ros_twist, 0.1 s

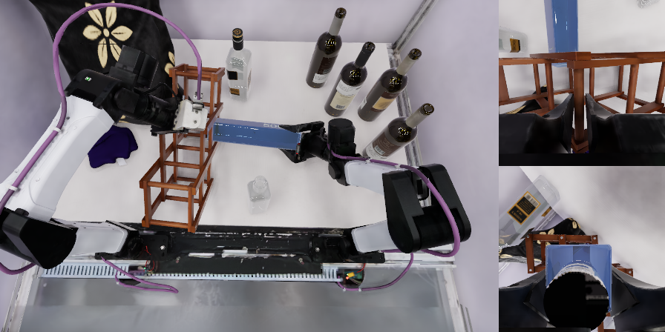R 323 -125 83, 59 60 -54, -71 7 -70, 60. L 281 138 219, 11 -59 -80, -97 11 -21, 12. Camera -32 -23 830, 33 0 -94, 1 -100 0

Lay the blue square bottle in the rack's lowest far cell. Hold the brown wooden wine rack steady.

right_twist: {linear: {x: 0.004, y: 0.023, z: 0.000}, angular: {x: 0.00, y: 0.00, z: 0.00}}
right_gripper: {position: 0.019}
left_twist: {linear: {x: 0.000, y: 0.000, z: 0.000}, angular: {x: 0.00, y: 0.00, z: 0.00}}
left_gripper: {position: 0.000}
